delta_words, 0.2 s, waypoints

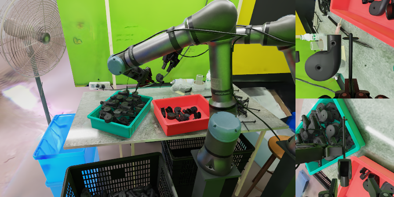R 115 379 1029, -45 82 -35, 64 57 52, 48. L 28 448 1003, 64 57 51, -45 82 -36, 5. Camera 644, 0 50 87, 100 -1 0

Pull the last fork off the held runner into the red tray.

R left 33 down 38 near 24 tipaway 0 close 1 L right 0 close 5
